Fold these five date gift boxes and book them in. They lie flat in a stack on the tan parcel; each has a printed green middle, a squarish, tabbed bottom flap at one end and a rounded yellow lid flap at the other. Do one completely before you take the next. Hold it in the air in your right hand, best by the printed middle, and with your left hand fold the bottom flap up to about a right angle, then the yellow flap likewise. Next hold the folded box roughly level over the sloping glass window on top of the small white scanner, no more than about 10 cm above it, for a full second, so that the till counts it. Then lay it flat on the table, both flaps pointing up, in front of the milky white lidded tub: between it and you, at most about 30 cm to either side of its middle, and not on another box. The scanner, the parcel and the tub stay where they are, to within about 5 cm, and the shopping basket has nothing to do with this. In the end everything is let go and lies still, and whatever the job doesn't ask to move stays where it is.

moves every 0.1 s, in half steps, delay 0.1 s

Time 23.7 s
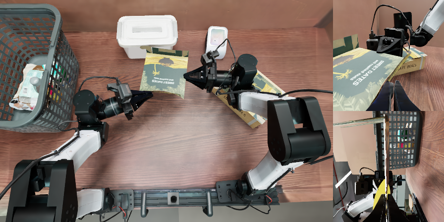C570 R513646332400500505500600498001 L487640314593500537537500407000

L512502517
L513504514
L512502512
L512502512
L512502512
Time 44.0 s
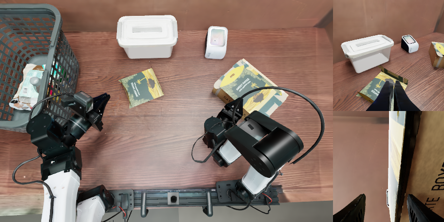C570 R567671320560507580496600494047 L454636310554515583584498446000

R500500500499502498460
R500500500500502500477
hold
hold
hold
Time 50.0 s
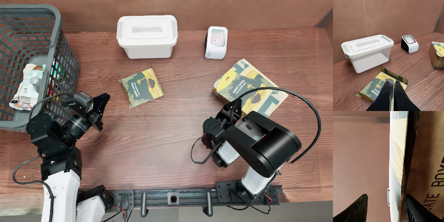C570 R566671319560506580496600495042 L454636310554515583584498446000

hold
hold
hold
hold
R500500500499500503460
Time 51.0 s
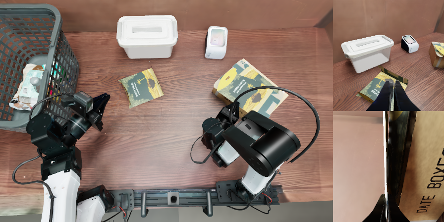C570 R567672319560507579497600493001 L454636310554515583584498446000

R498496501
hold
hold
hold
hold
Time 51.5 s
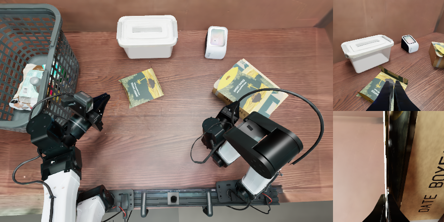C570 R567671319560507579496600494001 L454636310554515583584498446000

R495486504500492500499
R494472507500484500499
R486454513499470498499
R480446515495460493499
R457458521493450490499
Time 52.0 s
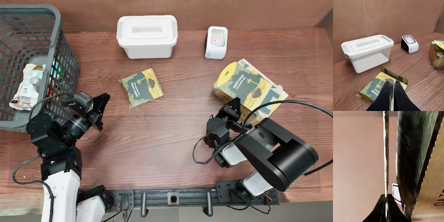C570 R565663322552506585493600498001 L454636310554515583584498446000

R432474524493444490499
R418494526490440487499
R411496525490438487499
R407490527493438490499
R403484528497438493499
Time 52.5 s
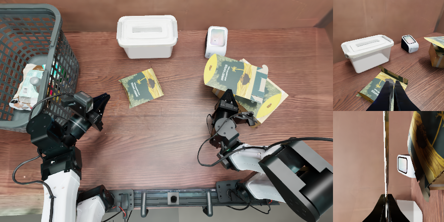C570 R553658326525507597496600494002 L454636310554515583584498446000

R402476531500438496499
R402472531503436497499
R407472527503436497499
R407474522503436497499
R411474516506436498499
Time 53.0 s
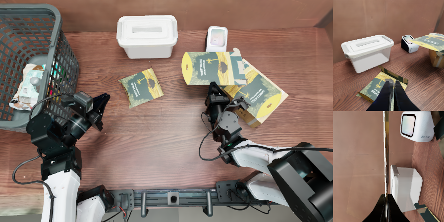C570 R538654332489508599500600492002 L454636310554515583584498446000

R416474512506434498499
R425482508503434497499 L506504515502506499500
R428486505503434497499 L513508529504512498500
R432490498504432498499 L524514546501522497500
R437496494503432497499 L534516555499528494500
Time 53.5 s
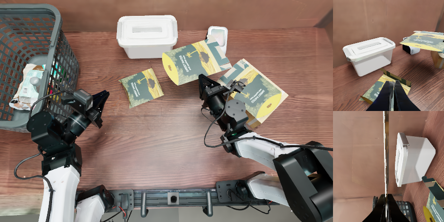C570 R527649336456505590500600495002 L454637313555513582583500444000

R445500489503432497499 L538506560504532494500
R450498484503432497499 L540506559504534494500
R455502480504432498499 L542508558501536493500
R460502478504432498499 L544508557503536492500
R464502476504432498499 L545508559503536492500
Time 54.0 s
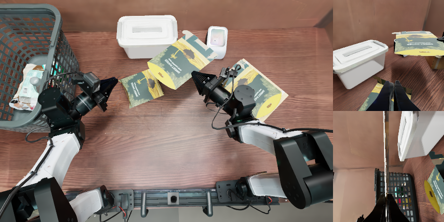C570 R520647337427504568501600495001 L458640327569510571572500430000

R468498475504432500499 L545512559501536491500
R470500471504432500499 L545512559501538491500
R475506472503434501499 L545512555499538492500
R480508474502450499499 L536508535497530493500
R485508476502456499499 L533506527499526494500
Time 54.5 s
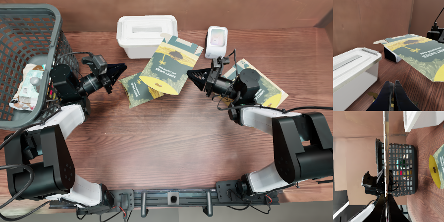C570 R515645335407502537501600497001 L464643341583505556556500417000

R489506479504462500499 L531504528499524494500
R493506488504466500499 L530510531498522494500
R495510489502470499499 L528512525496520495500
R498510490502478499499 L523508514497516497500
R499510492503482501499 L523506512498516496500
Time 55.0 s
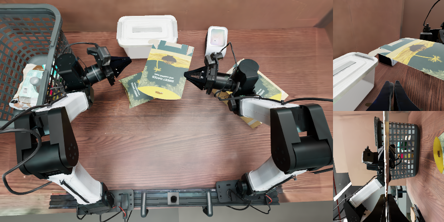C570 R513644333401501517501600497001 L468644348589502546546500411000

R499512494503484501499 L523506512498514496500
R499514498500484500499 L523512514496514495500
R502510499502486499499 L523512512494514496500
R502508499503486501499 L521510513494514496500
R502510499503488501499 L520508511495512498500
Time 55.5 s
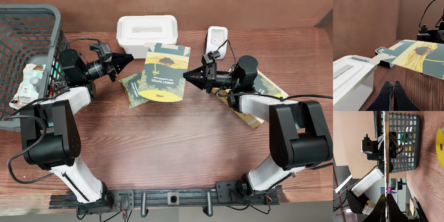C570 R512644332400501509500600497001 L469644351591501541541500409000

R502514499500492500499 L518508506495510498500
R503512501500494500499 L516508502495508498500
R503512503 L515510500495506498500
R503512503 L515510500495506498500
R503510501 L515510500497506499500
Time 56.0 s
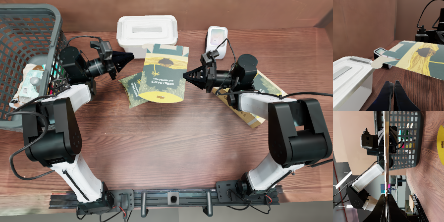C570 R512645332400500506500600497001 L469644352592500539539500408000

R503504501 L515510500497506499500
L512508502
L507502501
hold
hold
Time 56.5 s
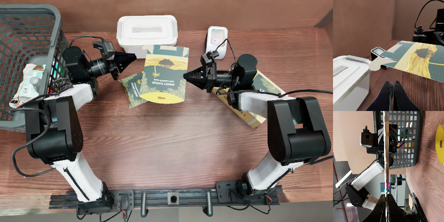C570 R512645332400500505500600498001 L471646352593500537537498407000

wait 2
L502512514
L503524527
L505542543
L507550553
L527538554
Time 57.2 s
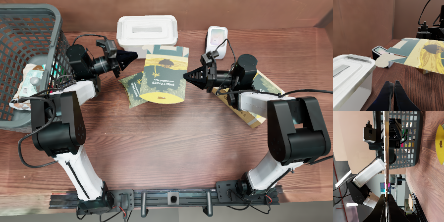C570 R512646332400500505500600498001 L472651358593500535535499407000

L545526550
L561506546
L564500544498494501500
L542484537496492500500
L520470531498490501500
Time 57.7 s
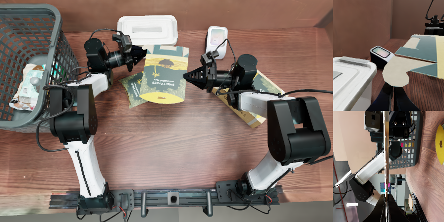C570 R512646332400500505500600498001 L484653364595500532532499405000

L499458522498490501500
L492446517500490500500
L492434508504492500500
L491420499507492501500
L492412492511492500500
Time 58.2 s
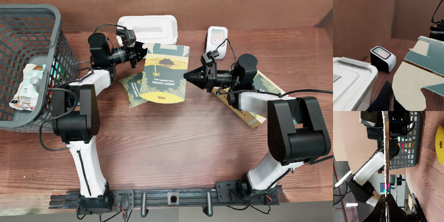C570 R513645332400500505500600498001 L486651366594503533533492406000

L490406487513492501500
R497504497 L491424484511492500500
R496504495 L490444481506492499500
R498504496 L491468484503494501500
R498504496 L489482489500494500500
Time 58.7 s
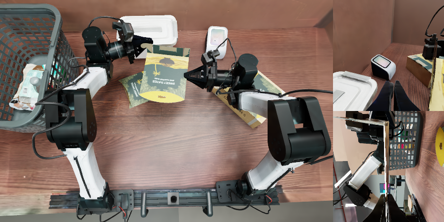C570 R513645332400500506500600499001 L486641365594501533533498406000

R498504496 L490482491500494500500
R499504498 L490482491501494502500
L491482493503494501500
L491480493503494501500
L491480495504494500500
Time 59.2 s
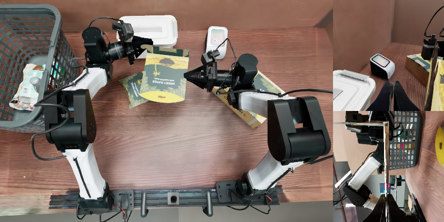C570 R513645332400500506500600499001 L486641364594501534534496406000

L493486499504496500500
L496496502
L496502502
L496502502
hold
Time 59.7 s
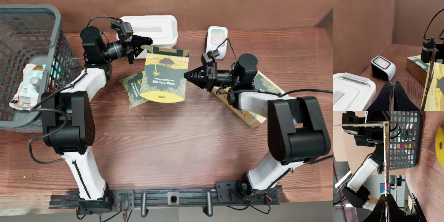C570 R513645332400500506500600499001 L486639363594501535535498406000

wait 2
L480506498
L462508497
L438514492
L425518486
L440526460
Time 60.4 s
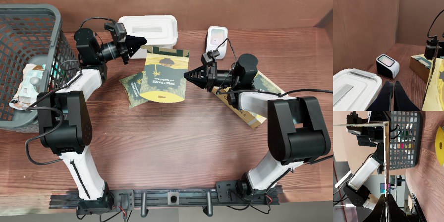C570 R513645332400500506500600499001 L477640364592500539539499408000

L457532440497508499500
L487532423497510499500
L500526418498510501500
L505522415498508501500
L503522416500508500500
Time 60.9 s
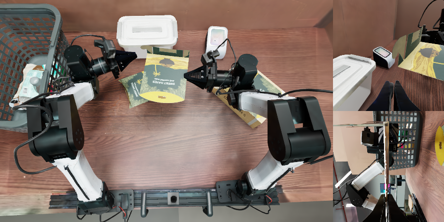C570 R513646332400500506500600498001 L472647352592501539539497408000

L502526417502506499500
L502530419497506499500
L509528418496506500500
L516522419497506499500
L525514420
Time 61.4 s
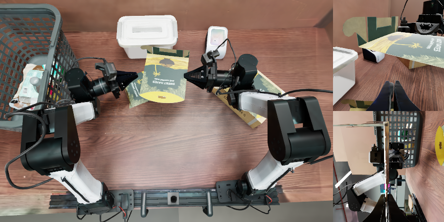C570 R513646332400500506500600498001 L473652335592500538538499408000

L533514423497506499500
L543510427496506500500
L554504432496504500500
L560498437
L560498442
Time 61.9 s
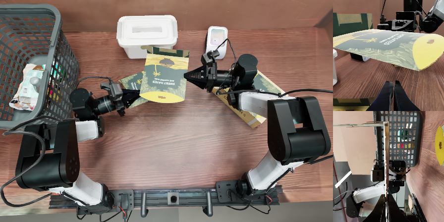C570 R513646332400500506500600498001 L479653319593500536536499407000

L553488451
L546480461
L529468481
L516464497495498498500
L508462509493500499500
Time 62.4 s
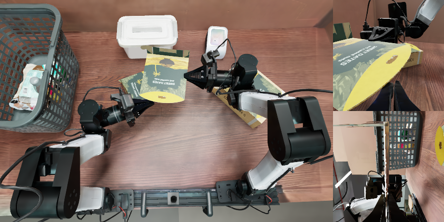C570 R513646332400500506500600498001 L488648309593500536536501407000

L509460516495502498500
L512454528
L512458534
L511472532
L510480528
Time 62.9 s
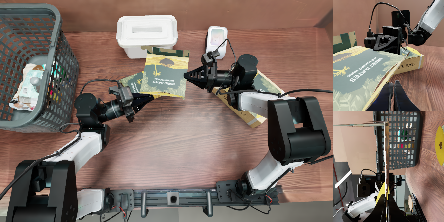C570 R513646332400500506500600498001 L488641313593500537537500407000

L511490521
L512498517495502498500
L510502513493502499500
L510504513493502499500
L510504513493502499500
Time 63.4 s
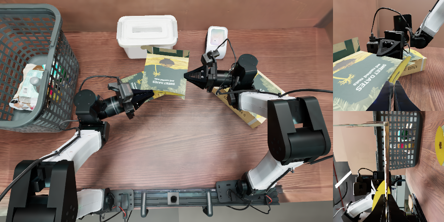C570 R513646332400500506500600498001 L488640314593500537537501407000

L510502513493504499500
L507504510494502501500
L504504505
hold
hold
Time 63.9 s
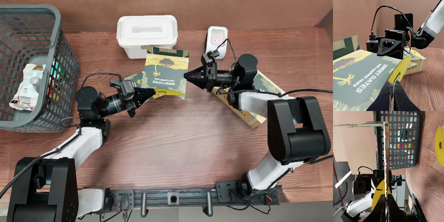C570 R513646332400500506500600498001 L489640315593501536536498407000

hold
hold
hold
hold
hold
L489500489502498499500
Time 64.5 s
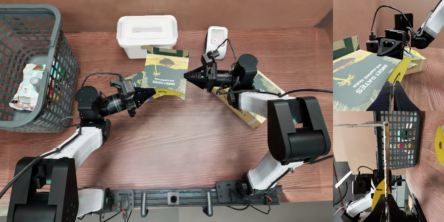C570 R513646332400500506500600498001 L489640315593501536536498407000

L480500478502494499500
R504500505500508500499 L461500460500488500500
R508500509500514500499 L447498447500482500500
R516498523502530499499 L434488456499474503500
R520492537504542498499 L428488470498470505500
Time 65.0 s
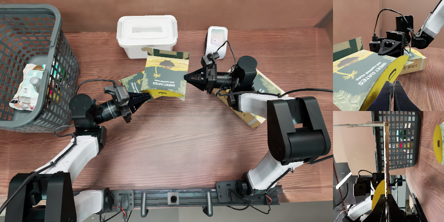C570 R513648332400501507501600496001 L484639311591501542542498409000

R526486546506552498499 L424484485499464507500
R533472551510558498499 L423482493500462511500
R537468556512560497499 L423482498500460511500
R538470558510562498499 L421476503503460512500
R540472559510562498499 L421468508504460514500
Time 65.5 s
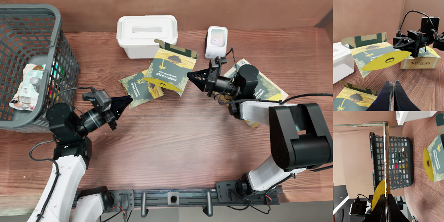C570 R517651338408505538502600493001 L469637308577510563564493423000

R541472556510564498499 L420462510504460514500
R542472558510564498499 L430460510508466514500
R541472556511562500499 L442466507507472512500
R545474559511562500499 L462478503506482508500
R549476559509562501499 L477484501507490506500
